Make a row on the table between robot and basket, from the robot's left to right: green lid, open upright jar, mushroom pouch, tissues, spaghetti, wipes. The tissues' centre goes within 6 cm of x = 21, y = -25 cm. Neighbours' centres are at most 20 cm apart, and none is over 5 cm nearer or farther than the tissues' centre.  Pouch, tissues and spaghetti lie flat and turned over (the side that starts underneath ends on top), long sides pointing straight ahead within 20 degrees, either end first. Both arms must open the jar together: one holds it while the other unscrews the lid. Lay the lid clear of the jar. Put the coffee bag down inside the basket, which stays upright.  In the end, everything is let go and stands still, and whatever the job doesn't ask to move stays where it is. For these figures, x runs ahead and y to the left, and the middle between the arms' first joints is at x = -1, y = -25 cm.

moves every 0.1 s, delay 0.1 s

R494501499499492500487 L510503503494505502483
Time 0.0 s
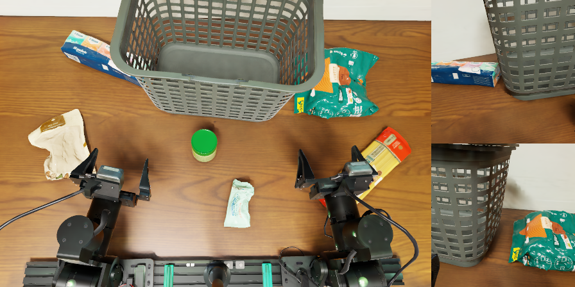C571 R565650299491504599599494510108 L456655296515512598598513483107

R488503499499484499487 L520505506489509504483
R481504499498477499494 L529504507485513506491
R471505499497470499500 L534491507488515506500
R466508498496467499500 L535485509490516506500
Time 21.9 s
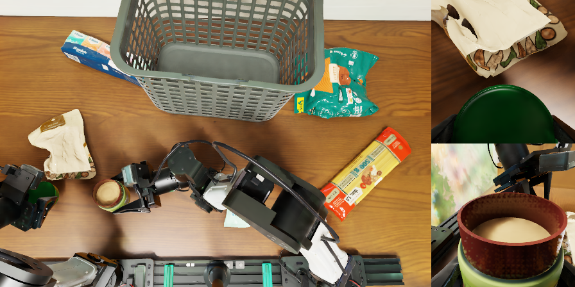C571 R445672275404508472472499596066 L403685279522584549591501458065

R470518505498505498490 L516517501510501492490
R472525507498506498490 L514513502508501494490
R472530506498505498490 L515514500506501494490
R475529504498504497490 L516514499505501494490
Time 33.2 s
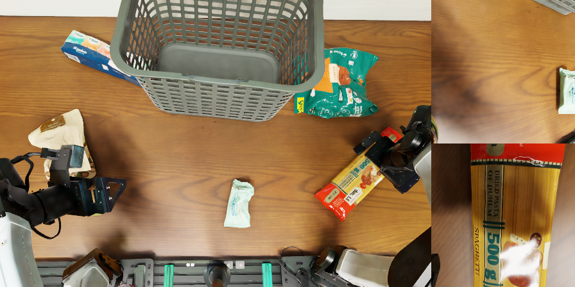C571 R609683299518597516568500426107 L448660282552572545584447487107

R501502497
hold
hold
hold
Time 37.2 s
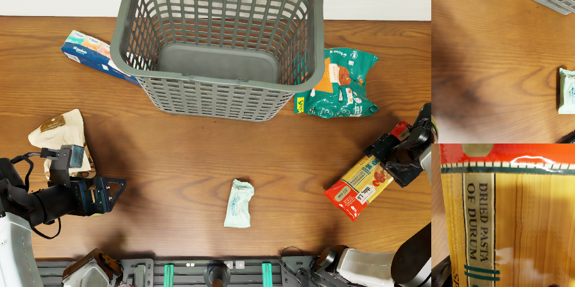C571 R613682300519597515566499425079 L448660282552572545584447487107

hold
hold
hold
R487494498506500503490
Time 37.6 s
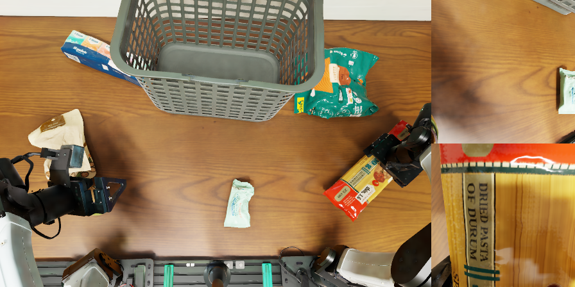C571 R612682300518597515566499425079 L448660282552572545584447487107

R473488495512500507490
R470489493512500508490
R463493491512499512490
R457496490512499515490
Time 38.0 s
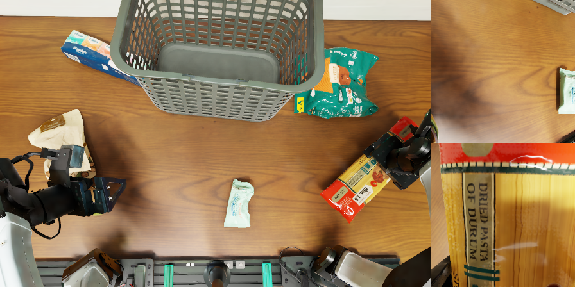C571 R607675299516594529567512427079 L448660282552572545584447487107

R460499491510499514490
R459496492510499516490
R455495491510498518490
R458499491508497517490
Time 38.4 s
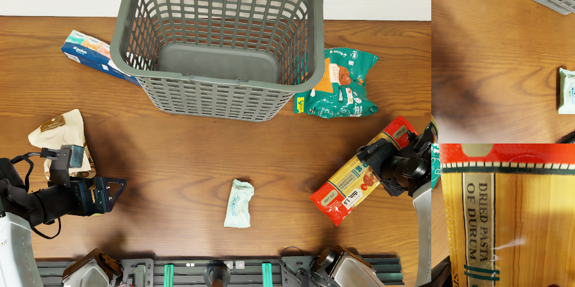C571 R599671297508591541566526430079 L448660282552572545584447487107

R458498493507497518490 L514495496498500495500
R458499494506496519490 L528491491495499491500
R455498492506495520490 L539487488492498487500
R464500494504496517490 L530491490491496487500
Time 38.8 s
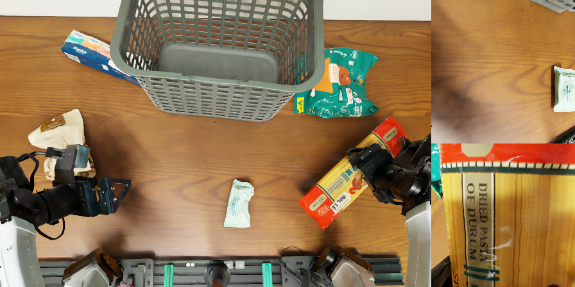C571 R588667294495586552564542436079 L455657281556571544582445484107

R462499494505495518490 L531493489488495484500
R458498492505494520490 L536492486487495483500
R456497491504493521490 L538493485486495482500
R451493491504492524490 L538491482484494480500
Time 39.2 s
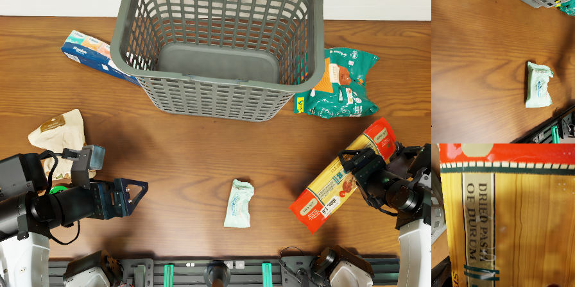C571 R581664293485581557562552442079 L464653279563567540576437487107

R449491491505491526490 L538492480482493477500
R454494492503492524490 L531496482482493480500
R452492491502490525490 L529494481482493479500
R449491490501488527490 L529493480481493478500
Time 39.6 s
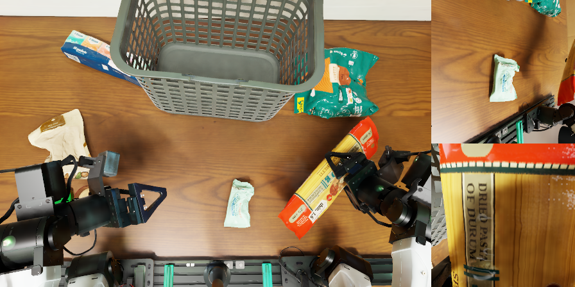C571 R571660291470573562557565451079 L475648274572558537565424492107

R455493490500490524490 L523496482482494481500
R453491489499489525490 L521496481481494481500
R450489487498487527490 L520496482481495481500
R457492488497489524490 L516498484483496484500
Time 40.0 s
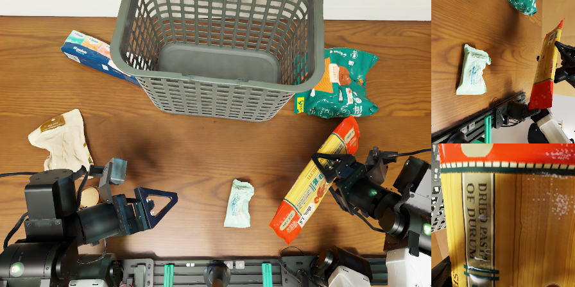C571 R560655289454564561551575459079 L482643270581547536550414499107

R456490488496487525490 L515500485481496484500
R453487488496486526490 L516500486481496483500
R459490488495487523490 L513502488483496486500
R458489485492486524490 L512504489480495486500
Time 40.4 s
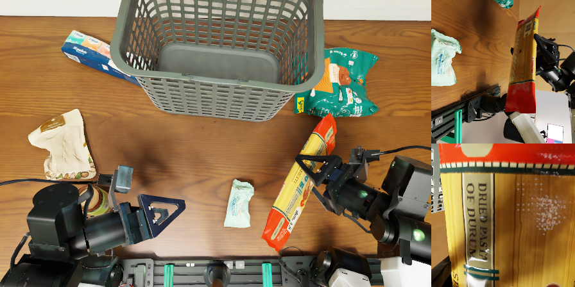C571 R548650287436553556542585468079 L488637264589532532533406504107

R455488485491484525490 L512504492480494485500
R462491486491486522490 L509507495482494488500
R461491482487485522490 L509508499479492487500
R458489481487483522490 L513506501480492484500
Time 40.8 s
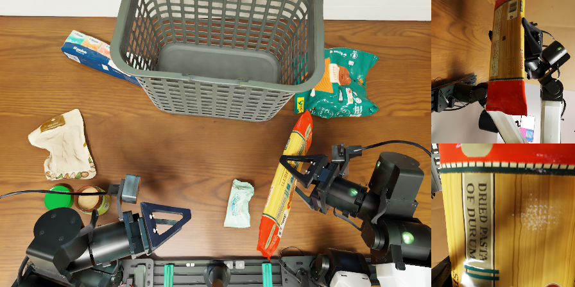C571 R539646286425544549534590473079 L493633260593521529519402509107

R464492483488485518490 L509508503482492488500
R466494481485484517490 L508512509480490488500
R468496482485484515490 L509512513482490488500
R468495483486484515490 L510511511484491488500
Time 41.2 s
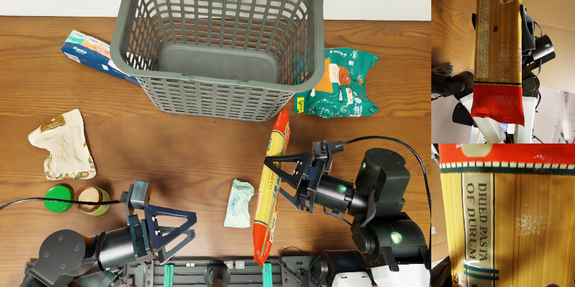C571 R529641283414533538526594477079 L497630258596507527503402518107

R477502484484487511490 L506514513485491493500
R481506486483488509490 L505514516488491495500
R482505487486489507490 L506513516490492496500
R482503487488489507490 L508515514491493497500
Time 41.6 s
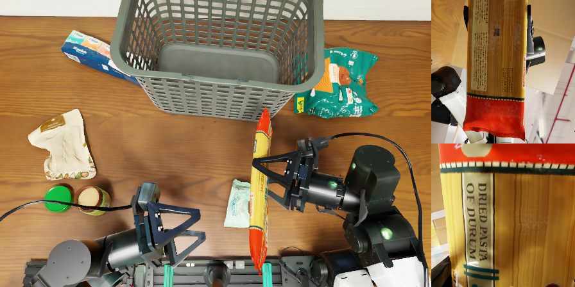C571 R522637281408526528519595476079 L500629258596498529491404525107

R484505487487489506490 L508519513491494499500
R486506489488490505490 L508521514491494500500
R487506489489490505490 L507520514492494500500
R487506489490490504490 L507520512492495501500
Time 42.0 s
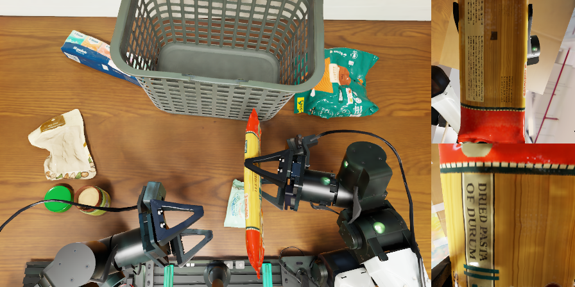C571 R518636280405522521517595474079 L502628259595492530484405527107

R487506488489490504490 L507520512492495501500
R489507489490491503490 L506519511493496502500
R492507490491493503490 L504520510493496503500
R494509491491494502490 L502520508494496503500
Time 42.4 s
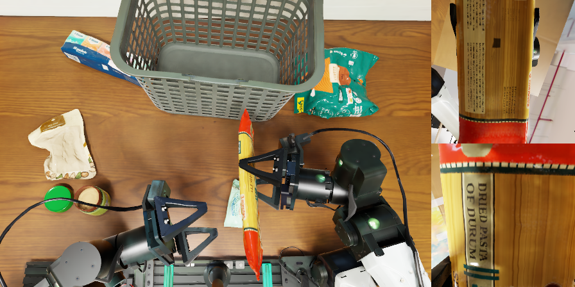C571 R516635279404521517515595473079 L504628260595491531482406529107

R495510492491495501490 L502519507495497503500
R495510492492495501490 L502519507495497503500
R496510492492495501490 L501518507495497503500
R497508493493495501490 L501514506496497502500
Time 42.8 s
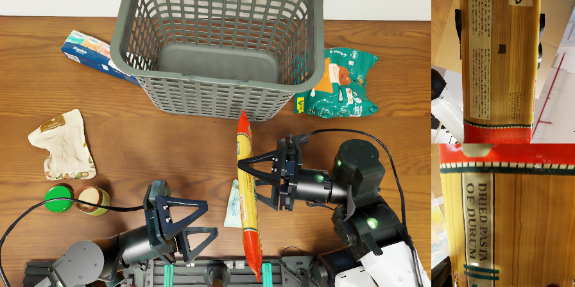C571 R516636278403521515515594469079 L504631261594493533482407531107

R498504495496497501490 L501509504497498502500
R498502497 L501505502
L500502501
hold
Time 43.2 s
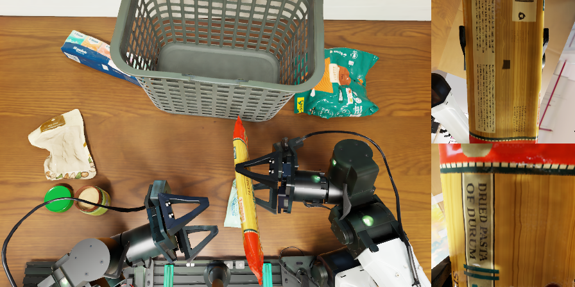C571 R515637277403520511515593466079 L504633262594495535483407533107

L509500503
L519499506
L525501509
L523501510
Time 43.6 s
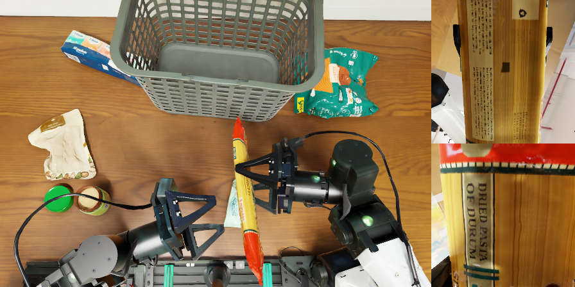C571 R515637277403520511515593466079 L510633264594496533484407533107

L519498509
L511494506
L509489505502499498500
L509484505503499497500
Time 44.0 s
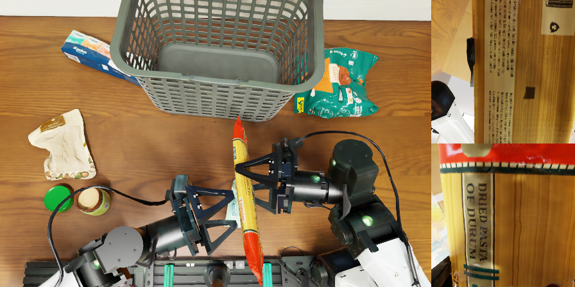C571 R515637277403520511515593466079 L514636266594499534486407535107

L510485504502500497500
L510484503502500497500
L509484502502500497500
L509483502502500497500
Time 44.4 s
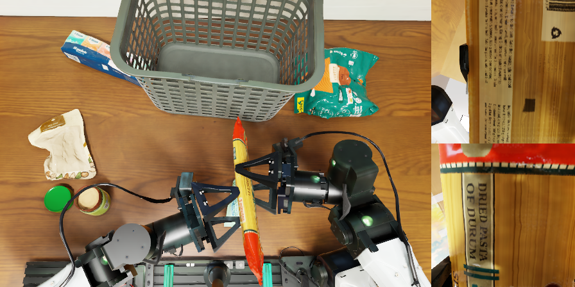C571 R515638277403520511515593466079 L517636267594499535486407535107

L509484502502501497500
L508484502503501497500
L506484500503501497500
L504484499502501497500
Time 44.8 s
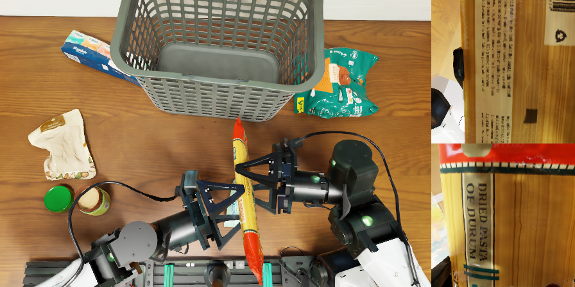C571 R515638277403520511515593466079 L519636268593499535486407535107

L503484499502501497460
L503483499503501497460
R501498501 L503490497502503499460
R501497501 L503493495501503499460
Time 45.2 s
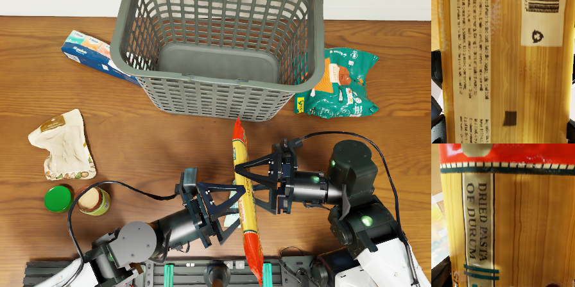C571 R515638277403520511516593466079 L519634269592496538483407533080

R500497501 L503493495501503499460
R500497501 L503493495501503499460
R500498501 L503493495501503499490
R500498501 L502494496501503499490
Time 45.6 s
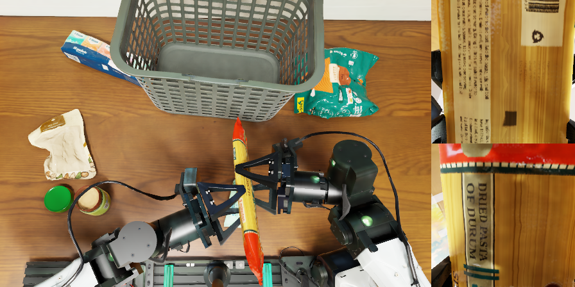C571 R515638277403520511515593466079 L519633269592497538483407534079

R500498501 L502494496502503499490
R500498500 L502494496502503499490
R500498501 L502495496502503499490
R500498501 L502495496502503499490
R500498500 L502495496502503499490
R500498500 L502495496502503499490
R500498501 L502495496502503499490
R500498501 L502495496502503499490
R500498500 L502495496502503499490
L502495496502503499490
L502495496502503499490
L502495496501503499490
L502495496501503499490
L502495496502503499490
L502495496501503499490
R500498501500500500527 L502496496501503499490
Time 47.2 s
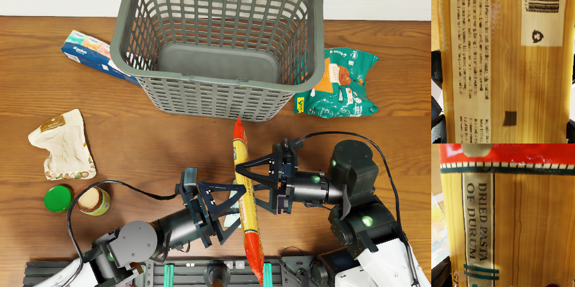C571 R515638277403520511515593466079 L519633269592497538483407534079

R500498501500500500527 L502495496501503499490
R500499500500500500522 L502495496501503499490
R500502500 L499491499501500497490
R500502501 L499492500
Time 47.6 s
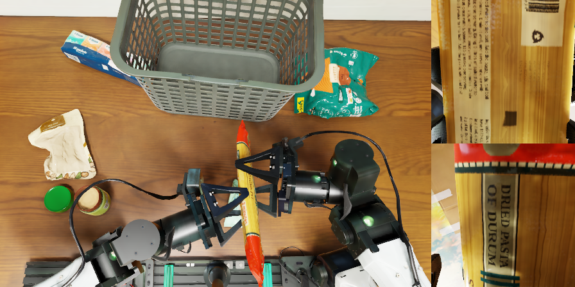C571 R515637277402519510515593466105 L520635268594499535487407534079

R500502501 L499494501
R500502501 L499495502
R500502501 L499495502
R513500500 L499495502
R525498499 L499496502
R529494498503500500500 L498496504
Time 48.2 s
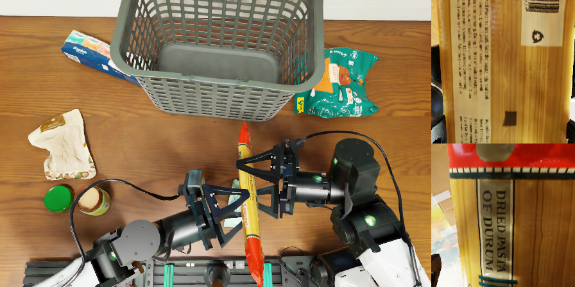C571 R517637277403522511516591461105 L521635267595499533487407535079

R525491496508497502500 L497496507502496499490
R520492495511495503500 L497496507502496499490
R518494498512495503500 L497497507502496499490
R525497503515502501492 L507509508501499507490
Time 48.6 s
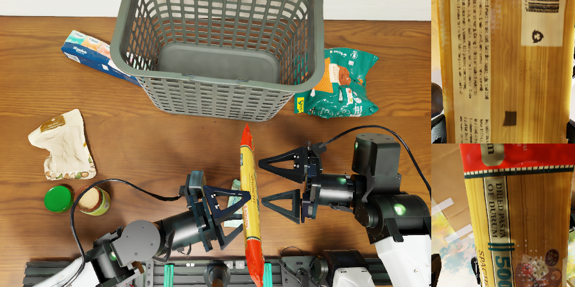C571 R527635275404524511517587453105 L521634267595498532486408536079

R533498508518510499492 L516521510499503515490
R537505515519513497500 L520527510498505519490
R537510519518513495500 L518526507499507517490
R536514522515512494500 L517518503501508514490
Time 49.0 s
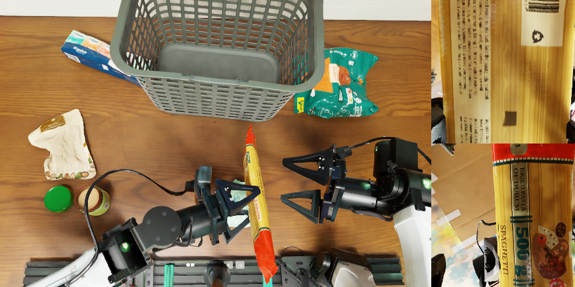C571 R537635278406525525512589457098 L525642270594515530502408540079

R535519521510511494500 L516514502501508513490
R534520519507510495500 L515514503501508513490
R534521519504510496500 L515515503500508513490
R524516513503507497500 L511511502501507510490
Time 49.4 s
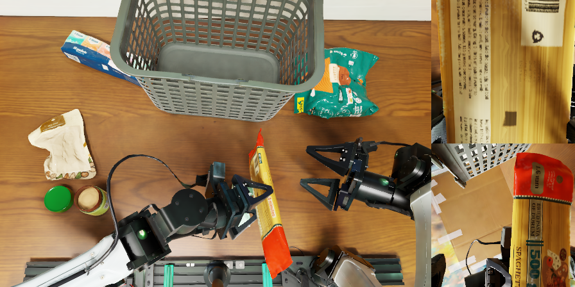C571 R549640286412527540511592462098 L531648271592531523519411542079

R524516513502507497500 L510511502500507510490
R528518516501508498500 L511512502500507511490
R534522519500509499500 L513515503499507513490
R525518513499507500500 L509512502500506510490
